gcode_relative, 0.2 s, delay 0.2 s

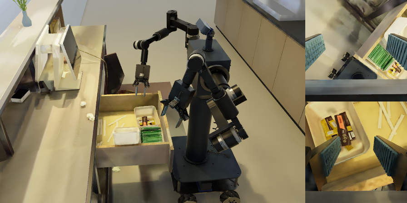R 406 -128 -14, 16 53 -83, 96 -29 0, 49. L 302 497 232, 30 -1 -95, 63 -75 20, 84. Camera 491 1561 1082, -8 -82 -56, -99 10 0

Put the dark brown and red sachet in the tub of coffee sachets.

M2
